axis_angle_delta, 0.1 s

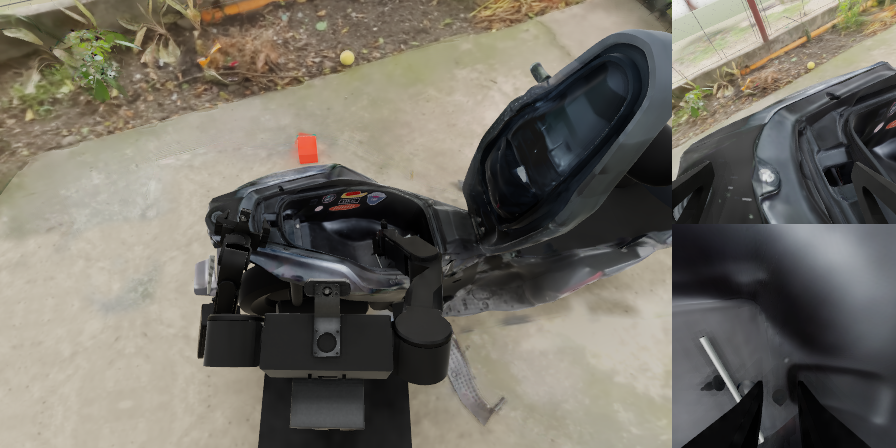R 486 -191 553, 6 -5 -100, 7 -100 5, 25. L 376 250 1046, 93 2 -36, -9 -95 -29, 99. Camera -168 -41 2066, 46 3 -89, 3 -100 -2

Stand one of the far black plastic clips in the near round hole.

right position: -0.3 0.2 -0.3; rotation: 0.89 -0.32 0.32 0.4; gripper: 2.5
